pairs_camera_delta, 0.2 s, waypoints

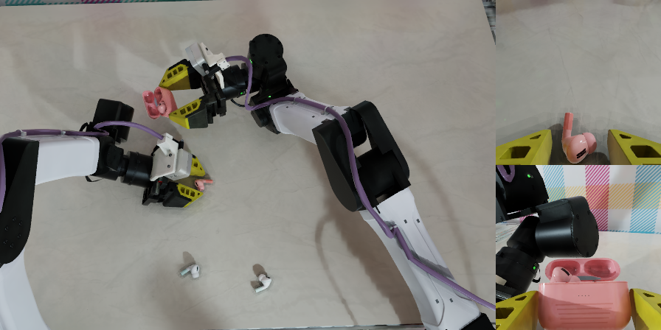R -137 -113 822, -94 31 -17, -35 -83 42, 60. L -91 34 846, 89 23 40, -4 90 -43, 37. Camera 795, -1 -42 -91

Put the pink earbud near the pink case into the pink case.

R: position x=+0 y=+0 z=+0 rotation rx=-0.1 ry=+0.2 rz=+0.2 grip=-15 | L: rotation rx=+0.1 ry=+0.2 rz=+0.0 grip=-7
